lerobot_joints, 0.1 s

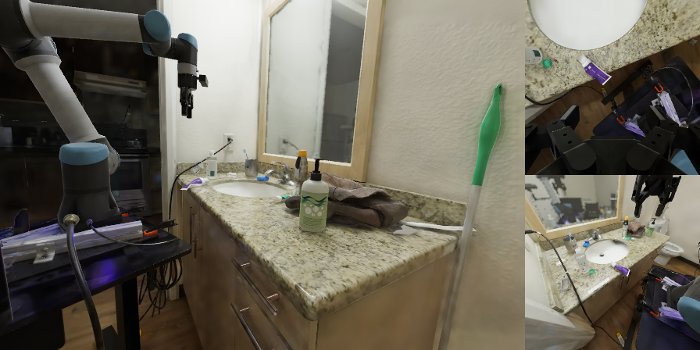R joints -209 -114 106 -81 -89 16, 28 339 314, -2 -2 -100, 72 -70 0, 85. Camera 846 -189 217, -61 78 -15, 79 62 4
{"j1.pos": -208.6, "j2.pos": -113.8, "j3.pos": 106.1, "j4.pos": -81.0, "j5.pos": -89.3, "j6.pos": 15.6, "grip.pos": 100}

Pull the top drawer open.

{"j1.pos": -218.1, "j2.pos": -109.0, "j3.pos": 104.7, "j4.pos": -79.8, "j5.pos": -86.0, "j6.pos": 10.4, "grip.pos": 100}
